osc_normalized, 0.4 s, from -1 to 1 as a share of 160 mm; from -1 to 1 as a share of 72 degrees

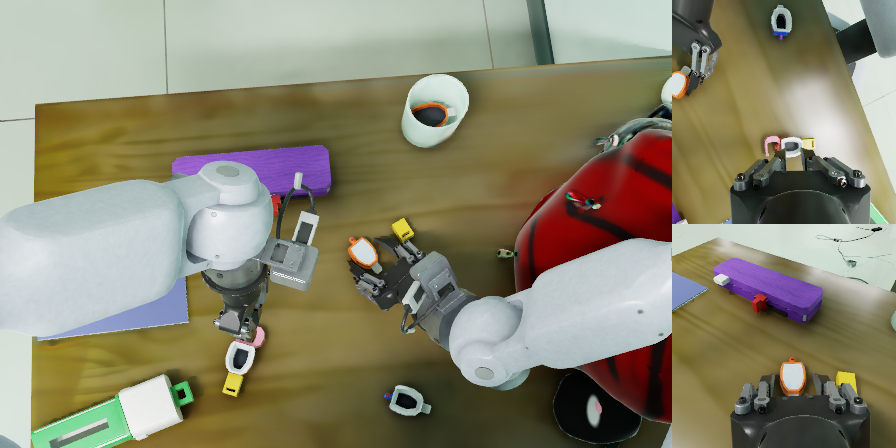R 432 -25 10, 59 41 -69, 57 -82 0, 50. L 312 135 124, -24 2 -97, -90 36 23, 19. Camera 121 43 1229, 28 -2 -96, -9 -100 0

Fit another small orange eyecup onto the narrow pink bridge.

[0.003, -0.002, 0.002, -0.001, -0.001, -0.001, -0.14, -0.036, 0.010, -0.118, 0.064, -0.099, 0.542, 0.59]
